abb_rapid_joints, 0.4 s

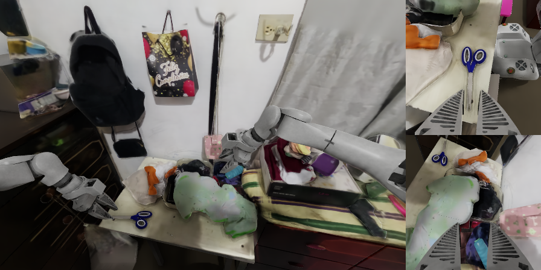R joints 1 -49 -61 -106 2 -38 58, 584 -61 216, 26 42 -87, 95 3 30, 64. L joints -1 72 85 -60 -18 -24 -61, 433 427 66, 2 -38 -93, -100 0 -2, 33. Base. Camera 55 27 766, 81 0 -59, 0 -100 0
T_ROB_R: MoveAbsJ [0.7,-48.6,-60.7,-105.9,1.6,-38.1,57.6], vmax, fine, tool0;
T_ROB_R: g_MoveTo 63.8;
T_ROB_L: MoveAbsJ [-1.5,72.0,84.8,-60.5,-18.0,-23.6,-60.8], vmax, fine, tool0;
T_ROB_L: g_MoveTo 32.8;
Set_base [0.0,0.0,0.0];

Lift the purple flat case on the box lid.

T_ROB_R: g_MoveTo 65.2;
T_ROB_L: MoveAbsJ [-1.6,72.0,84.7,-60.5,-18.3,-23.5,-60.8], vmax, fine, tool0;
T_ROB_L: g_MoveTo 34.5;
